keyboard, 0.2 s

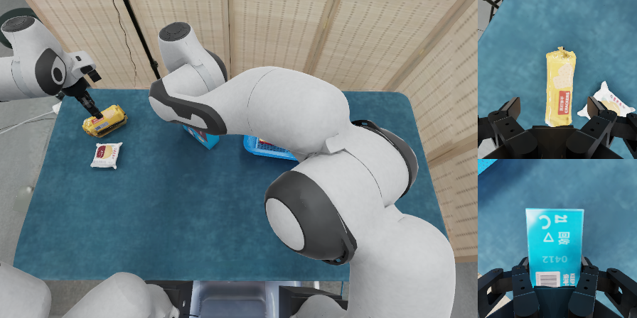R -135 724 461, 0 100 0, -67 0 -74, 50. L -491 743 500, 0 100 -1, 62 0 -79, 85. Camera 866, 1 92 39, 100 -1 0

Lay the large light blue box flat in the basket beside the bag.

R> r26 s1 x21
